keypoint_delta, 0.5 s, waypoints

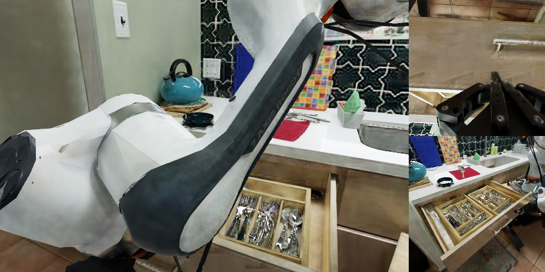R -53 358 374, 31 77 56, -90 5 43, 0. Camera 298, 0 34 94, 100 0 0

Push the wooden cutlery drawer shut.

R487514504492505500492504500
